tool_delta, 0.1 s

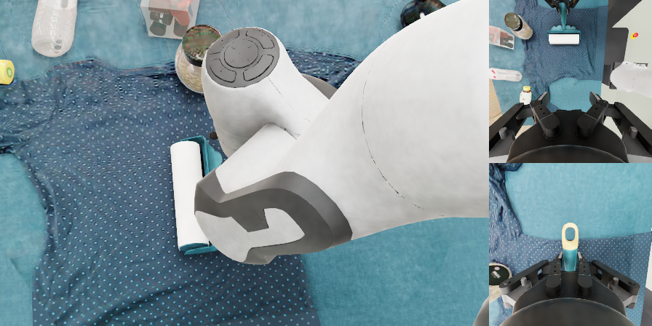R 29 788 292, 10 100 1, 11 0 -99, 27. L -277 541 230, 2 100 -1, 12 -1 -99, 85. Camera 848, 0 93 37, 100 0 0

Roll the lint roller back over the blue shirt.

R557500508500501499473
